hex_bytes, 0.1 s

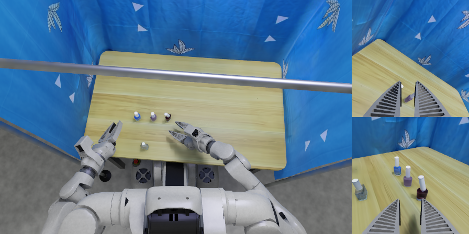R -9 1229 377, -64 58 51, 60 -5 80, 44. L -255 1077 343, 27 42 87, 81 -59 3, 30. Camera 1299, 0 94 33, 100 0 0

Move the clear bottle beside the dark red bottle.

8256A98358BD7F77B19E3800800800800800800BC3
